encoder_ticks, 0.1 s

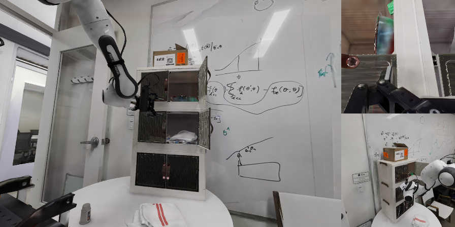R joints 12 23 -5 -114 -132 126 63, 765 -28 545, 86 -50 -3, -1 4 -100, 87. Camera 4 -448 415, 90 43 10, 43 -90 3
2184,2307,1990,748,548,3479,2763,87

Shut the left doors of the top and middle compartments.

2185,2341,1990,797,533,3484,2747,87
